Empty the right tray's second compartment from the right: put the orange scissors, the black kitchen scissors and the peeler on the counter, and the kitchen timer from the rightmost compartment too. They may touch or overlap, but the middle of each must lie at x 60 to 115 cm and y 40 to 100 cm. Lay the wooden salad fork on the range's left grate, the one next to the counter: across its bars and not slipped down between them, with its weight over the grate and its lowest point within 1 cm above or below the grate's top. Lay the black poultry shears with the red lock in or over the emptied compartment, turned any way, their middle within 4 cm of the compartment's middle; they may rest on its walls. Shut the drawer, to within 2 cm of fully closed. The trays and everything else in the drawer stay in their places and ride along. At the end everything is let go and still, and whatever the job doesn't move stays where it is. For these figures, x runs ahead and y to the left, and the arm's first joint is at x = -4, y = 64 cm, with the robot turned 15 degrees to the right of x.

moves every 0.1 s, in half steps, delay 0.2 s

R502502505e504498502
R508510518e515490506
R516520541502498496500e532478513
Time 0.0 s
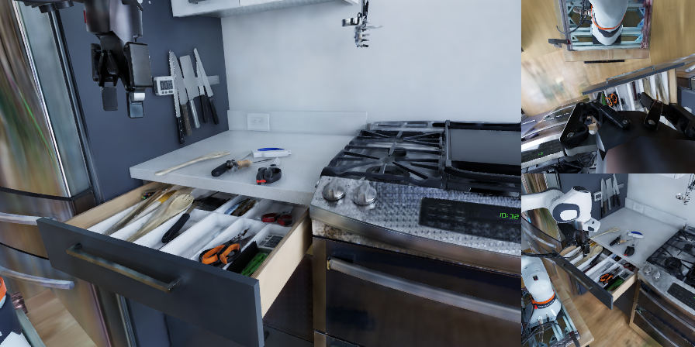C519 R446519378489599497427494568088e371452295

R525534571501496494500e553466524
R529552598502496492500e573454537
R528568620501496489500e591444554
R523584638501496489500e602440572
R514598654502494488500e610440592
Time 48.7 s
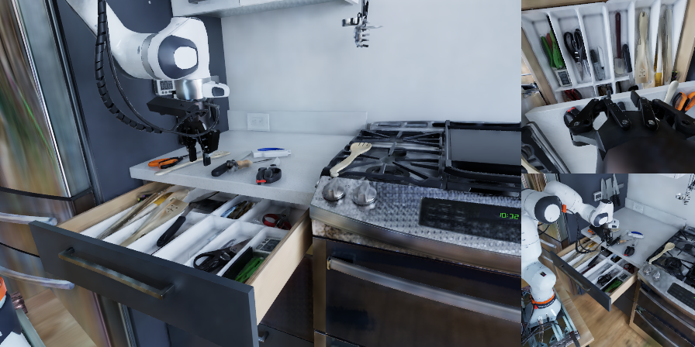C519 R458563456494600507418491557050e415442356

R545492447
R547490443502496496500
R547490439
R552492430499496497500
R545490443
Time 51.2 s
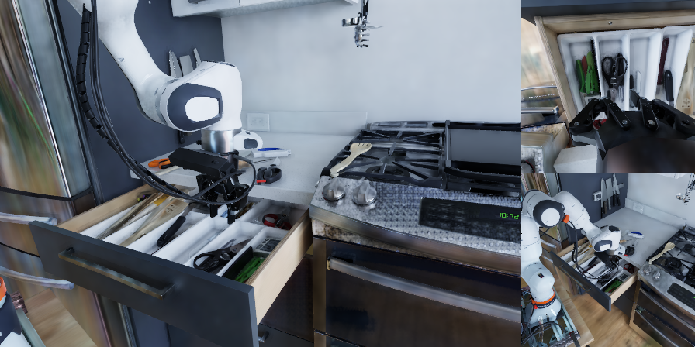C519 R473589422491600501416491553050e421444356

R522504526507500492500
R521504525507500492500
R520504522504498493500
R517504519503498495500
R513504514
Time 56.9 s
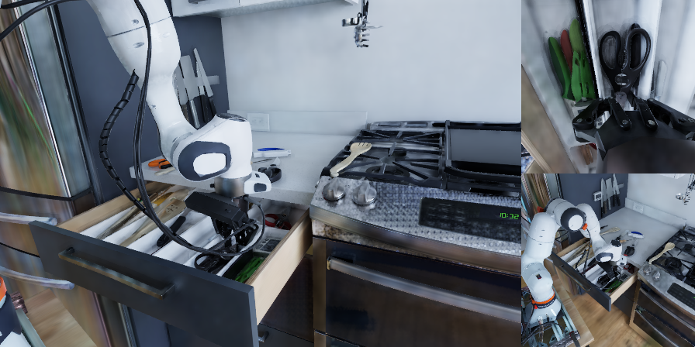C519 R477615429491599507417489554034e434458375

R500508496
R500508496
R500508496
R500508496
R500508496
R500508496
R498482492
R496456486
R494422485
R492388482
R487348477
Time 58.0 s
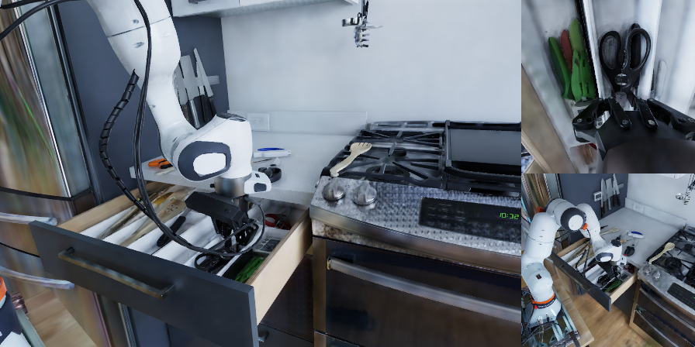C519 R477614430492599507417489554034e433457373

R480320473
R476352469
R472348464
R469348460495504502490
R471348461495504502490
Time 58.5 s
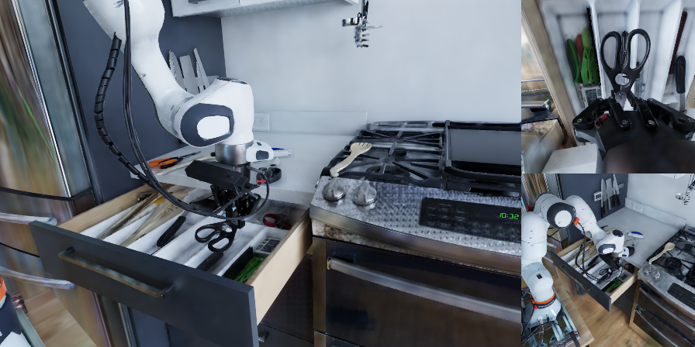C519 R479589431492599508416489553034e425447361

R472344464495504502490
R472382464495504502490
R473424465495504502490
R476460469495504502490
R478484470492504502490
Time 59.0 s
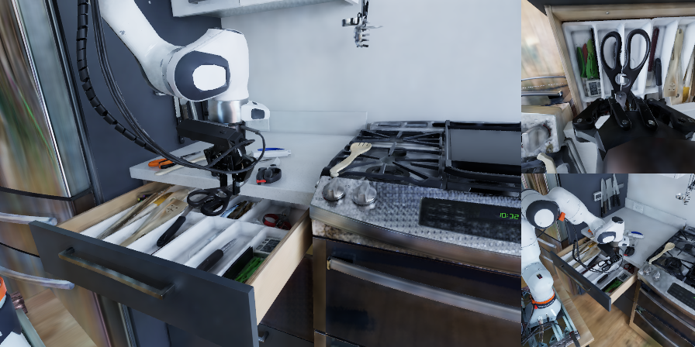C519 R478570430492599509416488552034e418441350

R480490471492504502490
R481488472493504501490
R485484478496504500490
R488484484
R491486491
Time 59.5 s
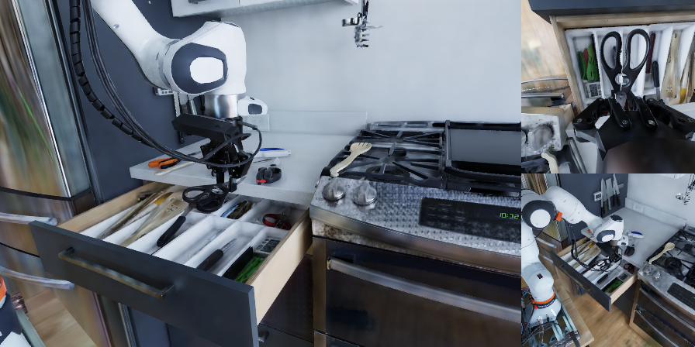C519 R476569427491599506416489554034e416440347

R496492495
hold
hold
R503504504
R504504505
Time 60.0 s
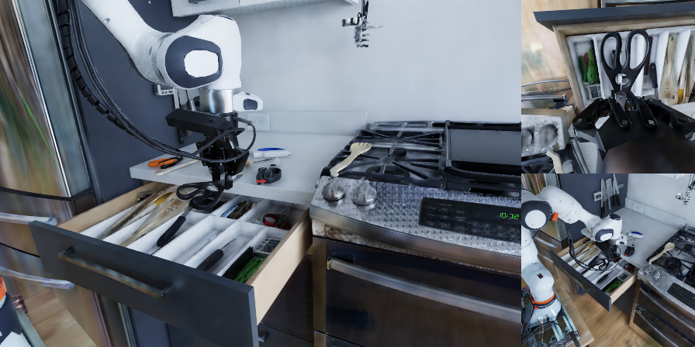C519 R475567425491599506417489554034e415439344

R504504505
R504504505
R504504505
R504504505
R504504505
R504504505
R504502505
R506500506
R506500506
R504500505
R503500504
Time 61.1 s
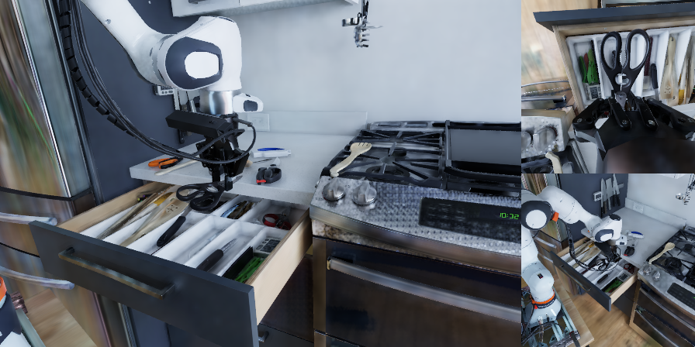C519 R475568425491599506417489555034e415439345

hold
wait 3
R495488527
R487474552
R483470564
R477468576
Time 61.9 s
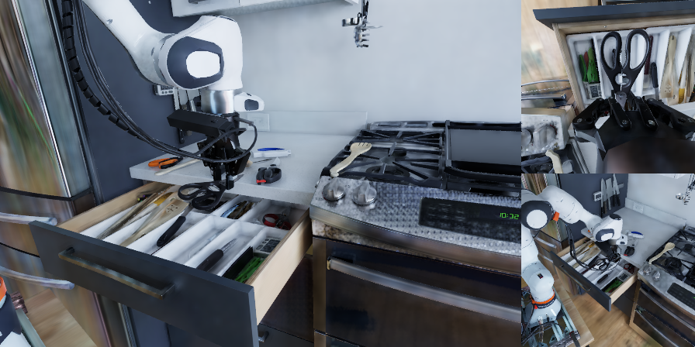C519 R475566430492599507416490554034e415440346

R474470581495502504490
R475468584495502504490
R481476565494502503490
R481482567493504501490
R480486571491506500490
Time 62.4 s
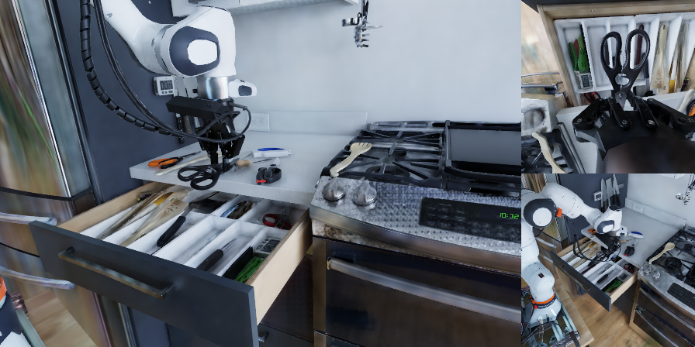C519 R471560443493599508416489553034e416441350

R478486582492506498490
R480490566492504498490
R481494569490504497490
R480498574491506495490
R480498583489506494490
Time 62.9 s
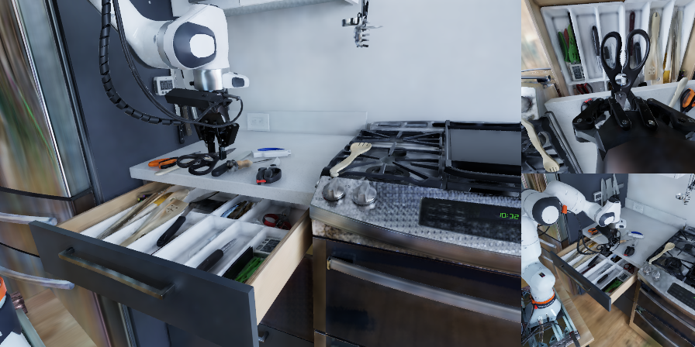C519 R468558457496600507416493554034e417443358

R483498568491506495490
R481500572491506495490
R484500576491506495490
R482500583490506492490
R484500567491506495490
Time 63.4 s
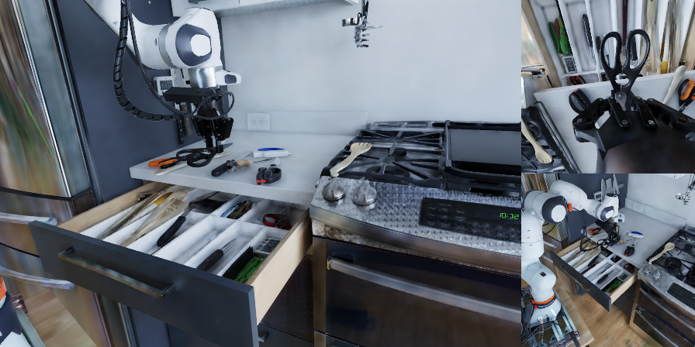C519 R465557471500600505417498556034e418448367

R483500573489506494490
R483500577489506494490
R483498586490506492490
R486500572492506493490
R484502576492506493490
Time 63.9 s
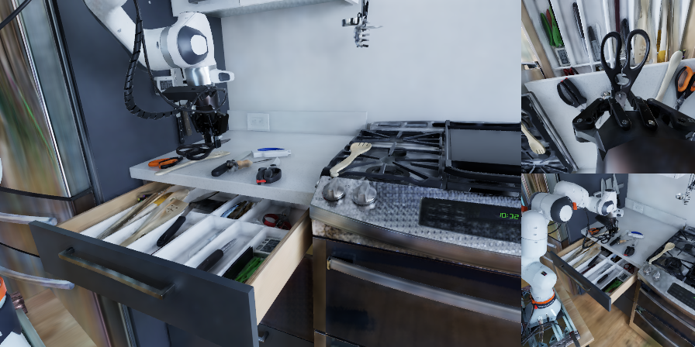C519 R461557487506600502419504558034e419455378

R485502578490506492490
R483500589490506492490
R486500572492506493490
R489520571492506493490
R489538569492506493490
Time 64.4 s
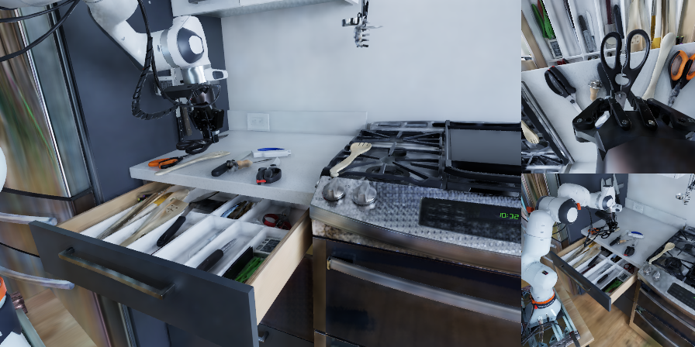C519 R457557501510599500420509559034e418464388

R490550572490506492490
R494562553492504493490
R499564536494504494490
R503558515495504497490
R506544506
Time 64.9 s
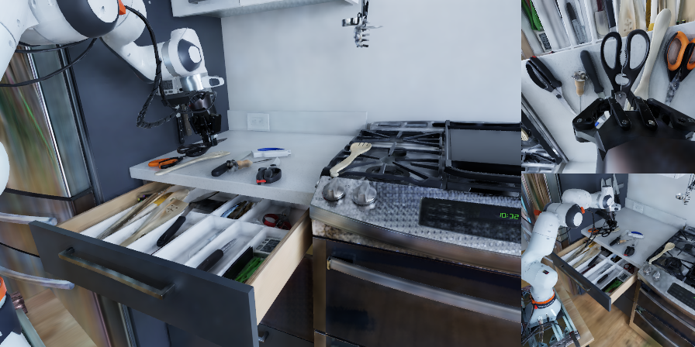C519 R455567510513599497421513560034e418475397

R507524504
R507516504
R507514504
R505516503
R505514503
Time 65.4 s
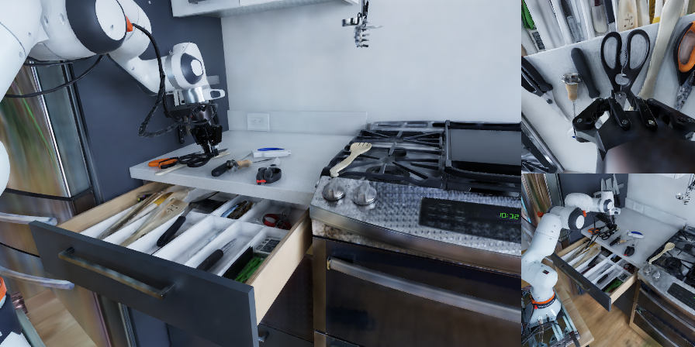C519 R455573510513599495421514560034e418480400

R505516503
R505518503
R505518503
R505518503
R506512501
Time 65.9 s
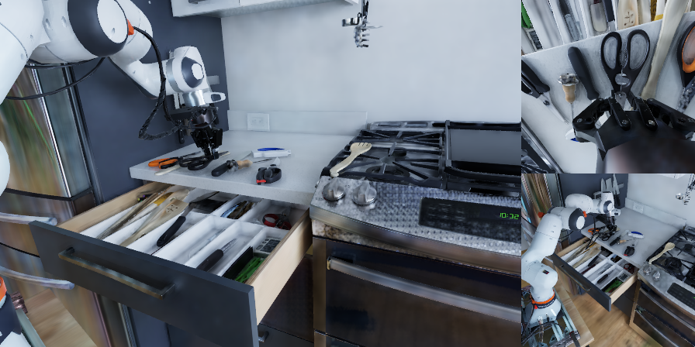C519 R455576511513599495421514560034e418481400

R506508501
R506502501
R504500500
R504500500
R504500500
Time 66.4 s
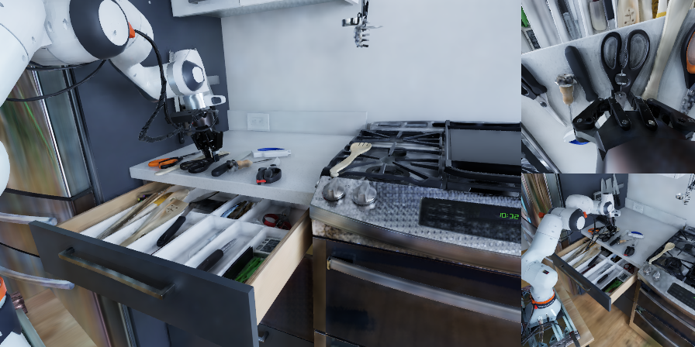C519 R455577511513599495422514560034e419482401

hold
hold
hold
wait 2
R498502499500500500514
R498500499500500500507
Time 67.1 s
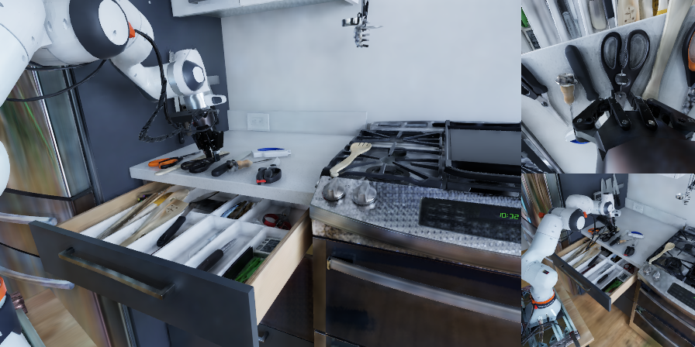C519 R456577511514599495422514561034e419482401

R501500498500500500507
hold
hold
hold
hold
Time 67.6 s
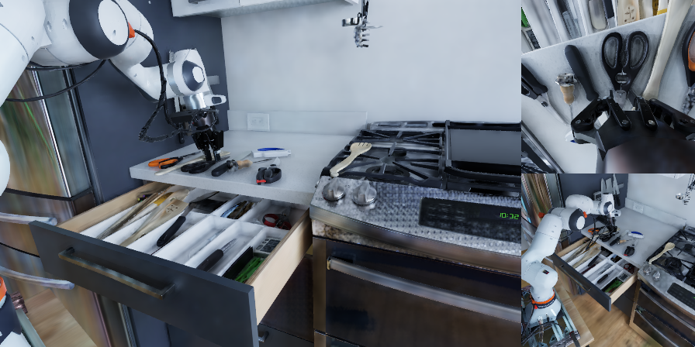C519 R456576511514599496422514561041e418479400

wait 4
R497472496
R497442496
R490410472
R483384447
R486402413497498505500
R490428385496496507500
R497458368496492511500
R499480390499492511500
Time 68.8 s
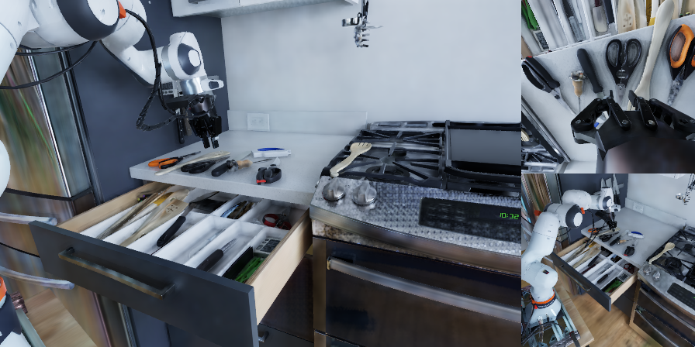C519 R455562507514599498423512562041e417471394

R501492394500490512500
R500498395504490514500
R500500391505490516500
R498496408506490515500
R499492406506490515500
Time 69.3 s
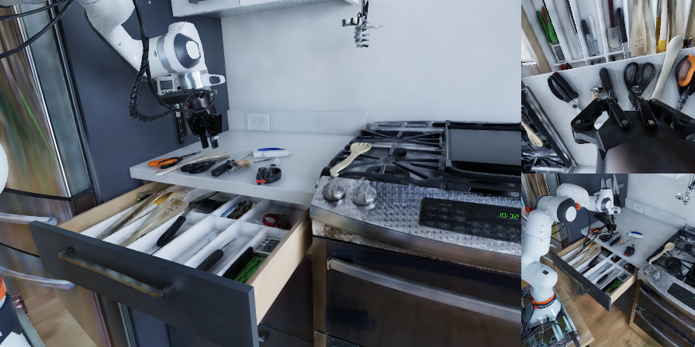C519 R458561489511599497420510560041e417458382

R497490405506490515500
R498490399508490515500
R499490415507490513500
R500490413507490513500
R500490411508490514500
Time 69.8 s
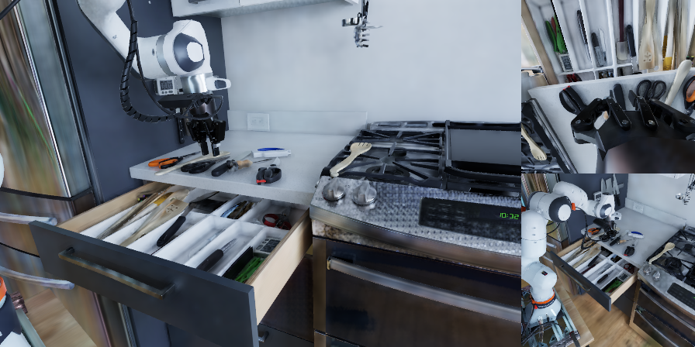C519 R461562472505600499418504557041e417449370

R502490405508490514500
R503488420507490513500
R504488418508490511500
R504488418509490512500
R506490410511490513500
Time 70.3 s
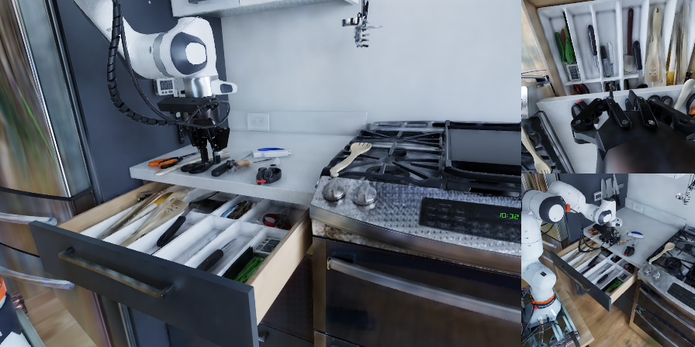C519 R463563458499600500416499554041e417444361

R504488425509492512500
R506486421509492512500
R506486421510490510500
R508488413510490510500
R507488429510490510500
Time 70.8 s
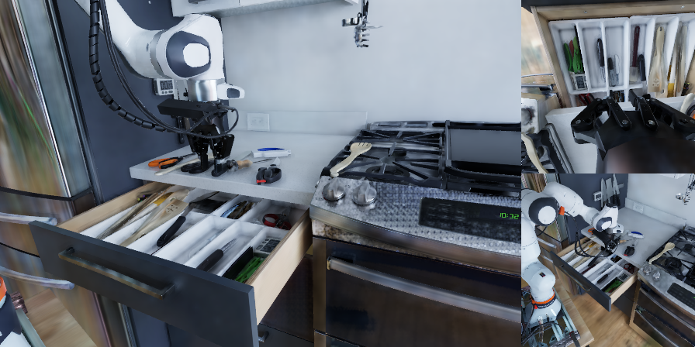C519 R466564441492600503414492551041e415441351

R506500430510490510500
R505512432510490510500
R508524427510490510500
R506520444511492508500
R505536462511494506500
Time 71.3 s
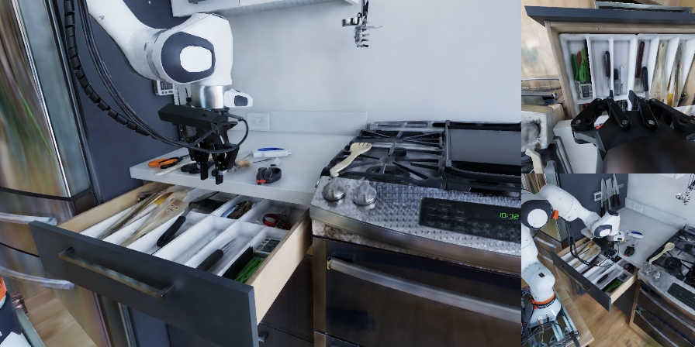C519 R468567427487599504413487548041e414439345

R503552479510496503500
R501570485506496501500
R504562493504496500500
R507572499
R510578508
